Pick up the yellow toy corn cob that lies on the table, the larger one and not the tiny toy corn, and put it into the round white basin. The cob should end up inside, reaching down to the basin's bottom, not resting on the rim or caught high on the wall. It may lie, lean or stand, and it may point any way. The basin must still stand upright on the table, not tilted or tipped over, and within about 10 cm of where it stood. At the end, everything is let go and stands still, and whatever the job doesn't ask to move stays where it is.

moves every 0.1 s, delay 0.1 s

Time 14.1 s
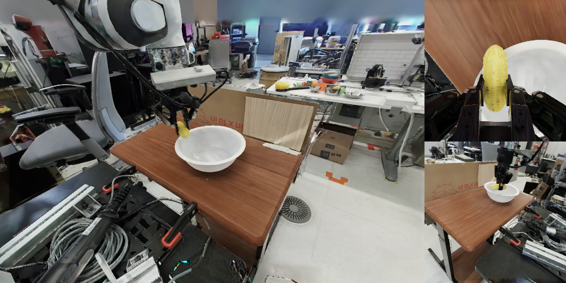C533 R478564362502600501590498544027e424424289

R551502489500500503490
R535506495500500503490
R524508499499500504490
R512505503500500504490
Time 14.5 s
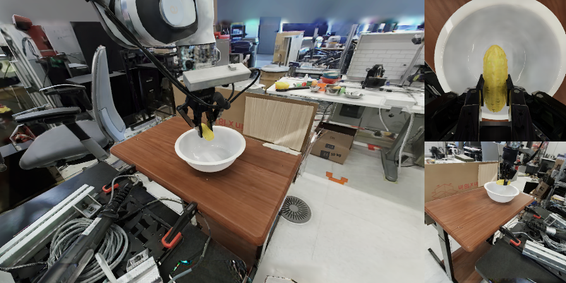C533 R493564356503600500590497544027e428425289

R505502505500500503490
R501499505
R499497504
R499497504
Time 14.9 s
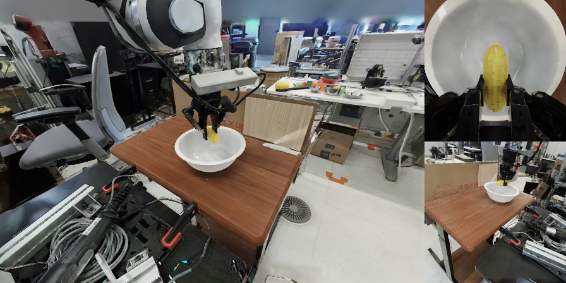C533 R496566356502600500589498545027e431426291

R499497504
R499497504
R499498503
R498499502
R499501501
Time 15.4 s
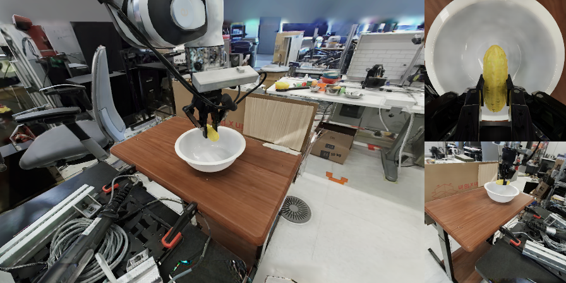C533 R496565357500600500590500545027e431426291

hold
hold
hold
hold
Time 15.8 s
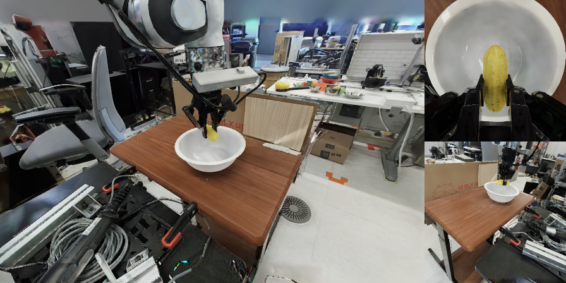C533 R495565357500600500590500544027e431427291

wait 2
R500505500
R500511500
R500525500
R501534501
R502532501
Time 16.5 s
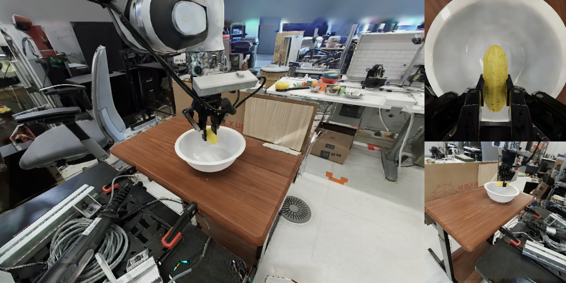C533 R495568357499600499590501544027e432428293

R502531501
R503526502
R503522503
R503517503
